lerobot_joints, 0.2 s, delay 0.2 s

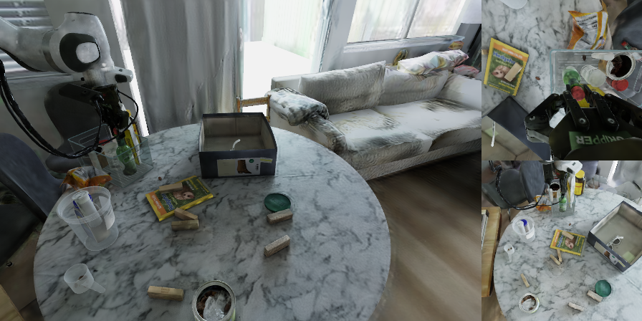R joints 17 19 4 -108 -3 128 17, 581 225 166, -2 -1 -100, -9 100 -1, 27. Camera 222 -526 570, 67 47 -58, 58 -82 1
{"j1.pos": 17.4, "j2.pos": 18.9, "j3.pos": 4.2, "j4.pos": -108.1, "j5.pos": -2.5, "j6.pos": 127.6, "j7.pos": 17.4, "grip.pos": 32}

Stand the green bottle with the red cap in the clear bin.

{"j1.pos": 17.3, "j2.pos": 18.4, "j3.pos": 4.1, "j4.pos": -109.6, "j5.pos": -2.5, "j6.pos": 129.6, "j7.pos": 17.5, "grip.pos": 6}
